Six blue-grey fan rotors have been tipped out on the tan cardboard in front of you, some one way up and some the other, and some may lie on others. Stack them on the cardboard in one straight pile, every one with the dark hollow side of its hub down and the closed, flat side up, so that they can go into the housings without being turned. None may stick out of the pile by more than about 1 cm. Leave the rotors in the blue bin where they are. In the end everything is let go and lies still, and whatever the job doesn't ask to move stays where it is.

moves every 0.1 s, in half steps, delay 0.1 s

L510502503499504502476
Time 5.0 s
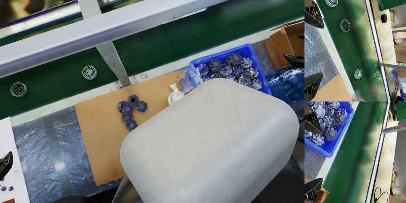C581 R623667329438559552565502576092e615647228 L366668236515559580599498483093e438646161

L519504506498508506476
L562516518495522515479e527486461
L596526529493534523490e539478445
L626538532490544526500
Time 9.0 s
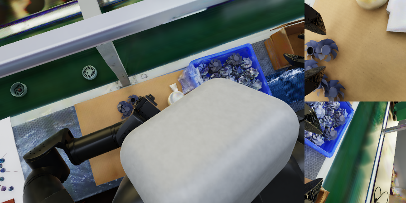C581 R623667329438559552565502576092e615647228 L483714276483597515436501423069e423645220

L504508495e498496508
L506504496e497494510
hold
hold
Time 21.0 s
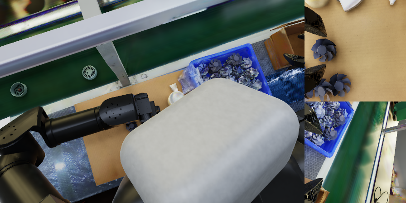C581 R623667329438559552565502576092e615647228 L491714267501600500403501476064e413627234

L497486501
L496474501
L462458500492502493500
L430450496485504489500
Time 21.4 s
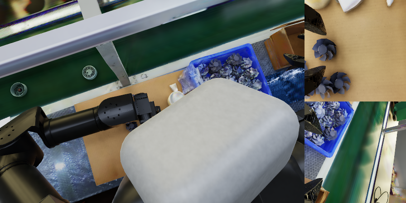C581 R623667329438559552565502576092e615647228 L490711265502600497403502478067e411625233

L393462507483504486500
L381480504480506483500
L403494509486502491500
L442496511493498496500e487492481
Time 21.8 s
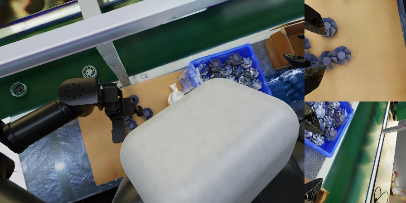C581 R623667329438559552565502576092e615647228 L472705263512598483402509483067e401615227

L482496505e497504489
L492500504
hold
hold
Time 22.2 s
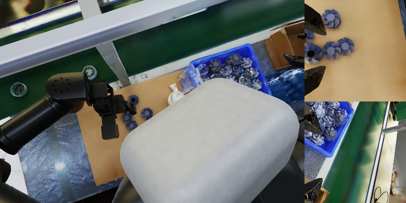C581 R623667329438559552565502576092e615647228 L468705263514597481402511482067e400614225

L500506500
L501514498
L504530495
L507542492
L507540490
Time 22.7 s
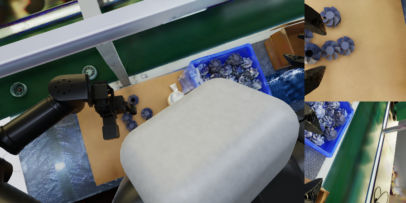C581 R623667329438559552565502576092e615647228 L468709263514597481402511482067e400615225

L507534492
L504522495
L503512497
L503504499
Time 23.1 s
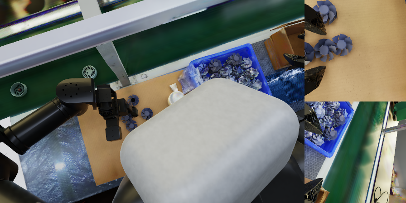C581 R623667329438559552565502576092e615647228 L469715262514597481402511482067e401618225

hold
hold
hold
L502502501501500498478
L502500501501500498478
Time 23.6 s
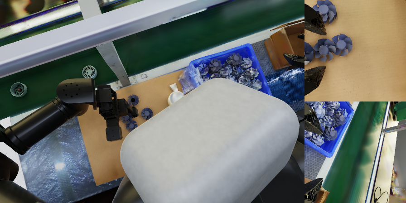C581 R623667329438559552565502576092e615647228 L469715262514597481402511482066e402618225

L498500499500500500483
L498500499500500500493
hold
hold
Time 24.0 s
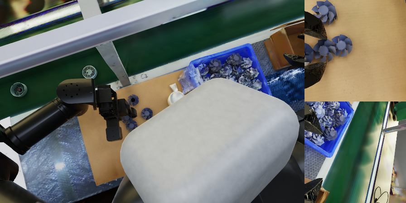C581 R623667329438559552565502576092e615647228 L469715262515597481402511482050e401618225

hold
L500500500500500500506
hold
L499498502
L499494502
L499470504
L498446506
L511440518507502504500
L524446524512502508500
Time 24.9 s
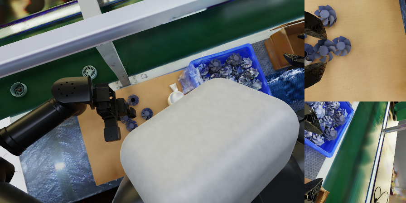C581 R623667329438559552565502576092e615647228 L469709262514597481402510482050e401616225

L557466531523504514500
L581484541531506521500
L577494521521508513500e541546534
L553498505511506506500e531536521
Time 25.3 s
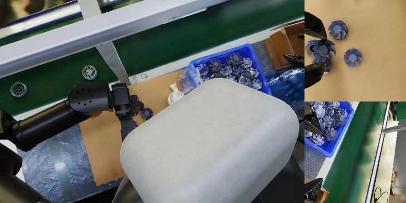C581 R623667329438559552565502576092e615647228 L478703269501600497401501485050e404618230

L522498505
L512496502
hold
hold
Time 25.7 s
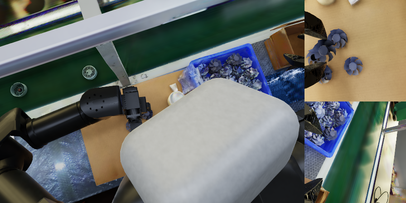C581 R623667329438559552565502576092e615647228 L482703270499600500401499486050e407622232

L509502499
L516506495
L533514488499502497500
L550522482
L542522486
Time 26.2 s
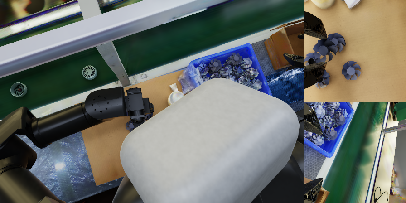C581 R623667329438559552565502576092e615647228 L487705269500600500401500486050e409624233

L527518488499500497500
L509518497
L503522497
L501518498
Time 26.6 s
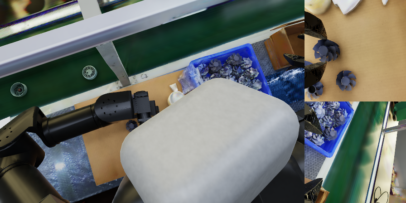C581 R623667329438559552565502576092e615647228 L491708267501600500401501486050e412628234

L503512499
L502504501
hold
hold
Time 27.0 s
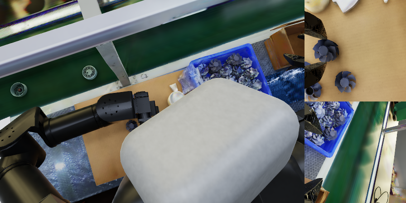C581 R623667329438559552565502576092e615647228 L491710267501600500401501486050e413628234

hold
L503500499500500500519
L503500499500500500519
L501500498500500500515
L500500500500500500506
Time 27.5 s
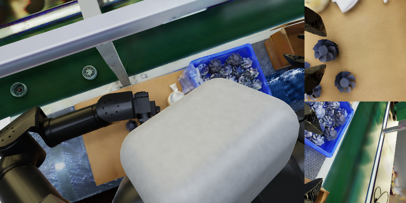C581 R623667329438559552565502576092e615647228 L492710267501600500401501486064e413628234

L497488497
L492478493500502500500
L457472471501510503500
L424470450501516503500
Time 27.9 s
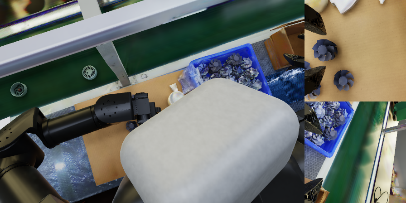C581 R623667329438559552565502576092e615647228 L490708265502600499401501489067e411627232

L413484443501516503500
L418498446501516503500
L450504467499510502500
L479502487
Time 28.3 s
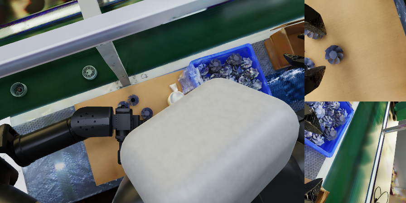C581 R623667329438559552565502576092e615647228 L476706254500600500400500500067e401619221

hold
hold
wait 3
L497508501
L497516501
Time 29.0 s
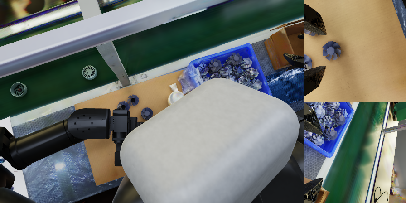C581 R623667329438559552565502576092e615647228 L474706253500600500400500501067e400618220

L498532499
L501544496
L502542494
L500536494
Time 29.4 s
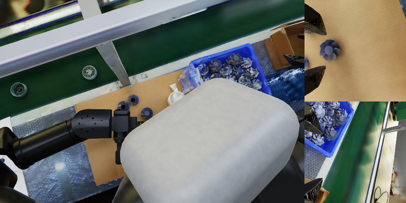C581 R623667329438559552565502576092e615647228 L474712254500600501400500501067e401620220

L501524496
L501514496
L503506497
L503504497
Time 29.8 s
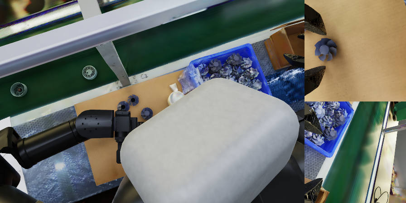C581 R623667329438559552565502576092e615647228 L474716254500600500400500500067e401621220

L503502497
L501502498
hold
L501502498500500500478
L500500500500500500478
L502500501500500500482
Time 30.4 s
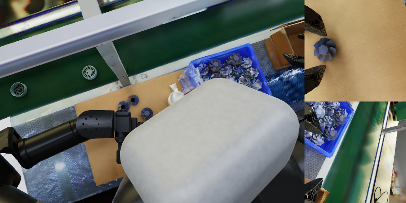C581 R623667329438559552565502576092e615647228 L474716253500600500400500501059e402622220

L502500501500500500493
hold
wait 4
L498494499
L498488499
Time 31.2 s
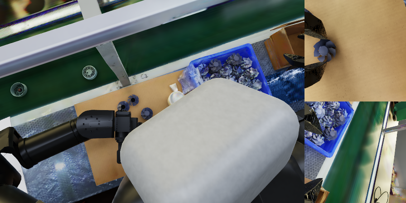C581 R623667329438559552565502576092e615647228 L474716253500600500400500501049e402621220

L508452515
L514418534501502498500
L536418579505508497500
L550434606506512500500
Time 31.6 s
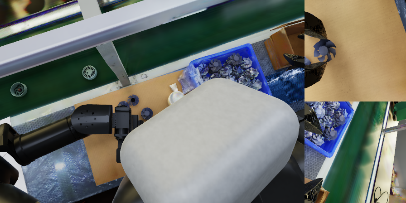C581 R623667329438559552565502576092e615647228 L476707256500600498400500502049e402619223

L544462592504510499500
L527484561504506501500e531506546
L510498528e515508518
L508498509
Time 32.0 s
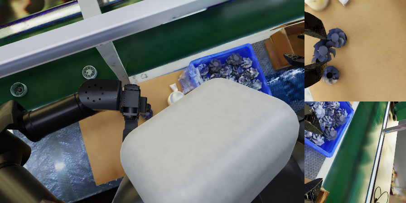C581 R623667329438559552565502576092e615647228 L483700271500600500400500507049e408619236

hold
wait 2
L507502498
L513506494
L528516484
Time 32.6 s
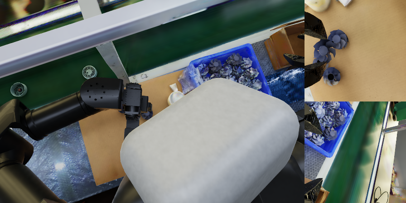C581 R623667329438559552565502576092e615647228 L484700271500600500400500507049e409620237

L542524474
L538522474
L524518483
L511518493
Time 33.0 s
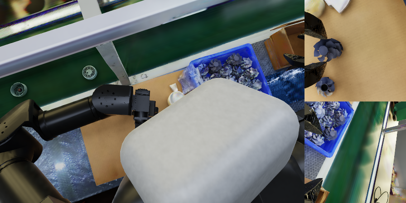C581 R623667329438559552565502576092e615647228 L491704268500600500400500507049e412624238

L503522497
L500518500
L500512500
L501506498e498492506
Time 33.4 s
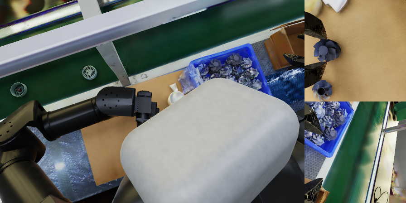C581 R623667329438559552565502576092e615647228 L491707267500600500400500507049e414625238

Le498492506
hold
hold
hold
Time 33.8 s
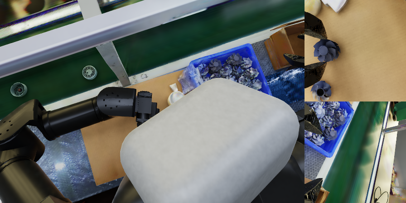C581 R623667329438559552565502576092e615647228 L492708267500600500400500507049e413625238

L500500500500500500521
L500500500500500500521
L499498502500500500517
L501498503500500500507
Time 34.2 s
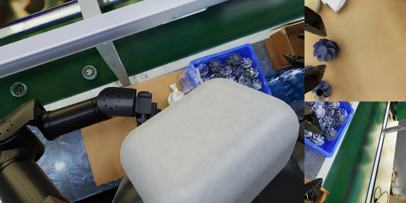C581 R623667329438559552565502576092e615647228 L491708267500600500400500507065e413625238

hold
hold
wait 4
L497490501
L493480502
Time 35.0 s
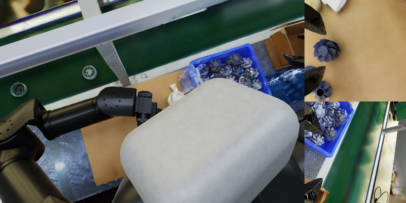C581 R623667329438559552565502576092e615647228 L492708267500600500400500507069e413624238

L465470512502508501500
L437466520502514501500
L401480533502518501500
L380498539501520503500
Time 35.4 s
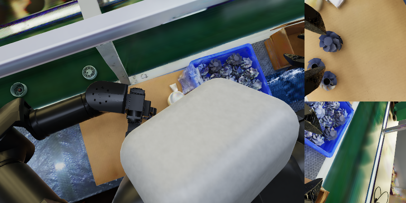C581 R623667329438559552565502576092e615647228 L484702269500600500401500516069e409619237

L390514536501514504500
L418520526501510503500
L458518512500506500500
L481510507
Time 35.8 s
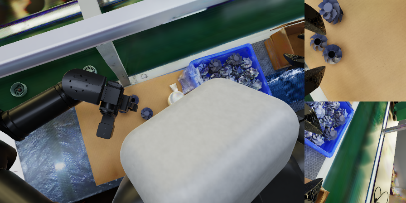C581 R623667329438559552565502576092e615647228 L466705274499600500403499526069e403612234

L497504501
Le503510497
Le503510497
hold
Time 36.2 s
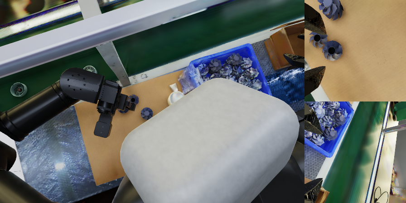C581 R623667329438559552565502576092e615647228 L465706275499600500403499526069e403613233

hold
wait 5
L498508499
L498516499
L499534496
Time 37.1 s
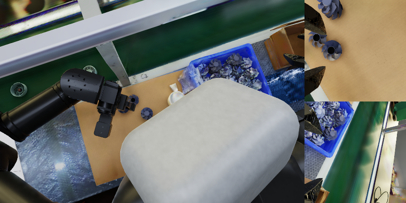C581 R623667329438559552565502576092e615647228 L464707275499600500404499526069e403614233

L502546494
L502544492
L504534495
L503522497
